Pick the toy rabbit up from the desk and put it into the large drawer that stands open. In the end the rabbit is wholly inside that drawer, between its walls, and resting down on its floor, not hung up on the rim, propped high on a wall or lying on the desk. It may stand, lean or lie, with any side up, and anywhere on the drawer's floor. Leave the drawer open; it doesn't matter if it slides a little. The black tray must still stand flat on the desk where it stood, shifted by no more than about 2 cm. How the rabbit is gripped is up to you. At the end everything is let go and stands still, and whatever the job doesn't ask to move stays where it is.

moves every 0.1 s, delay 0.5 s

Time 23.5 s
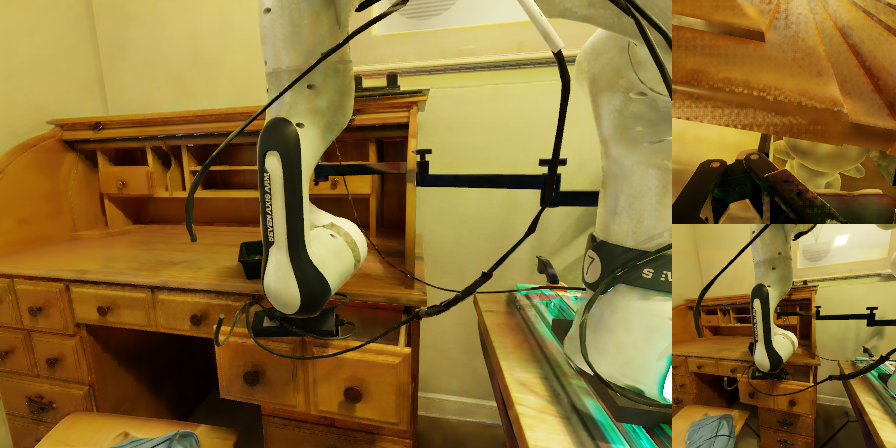C513 R486604403506597522400505508073e512443349

hold
hold
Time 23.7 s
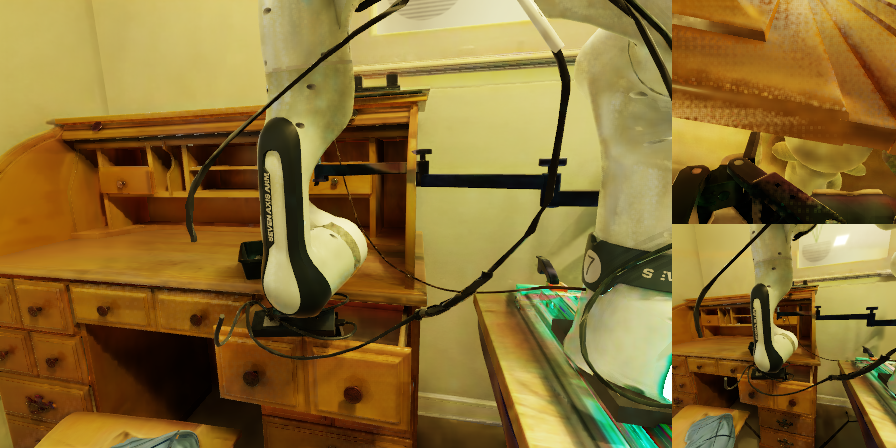C513 R486604403506597522400505508083e512443349

hold
hold
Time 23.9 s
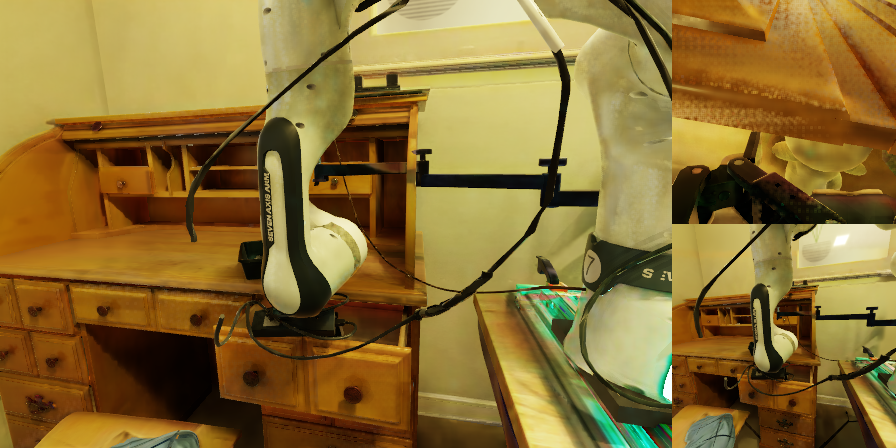C513 R486604403506597522400505508083e512443349

R500485496498500501500
R499469493497500501500
R498446489494500502500
R499427485492500502500
R502414484489500502500
R506431485490500501500
R509430485489500501500
R511429488488499501500
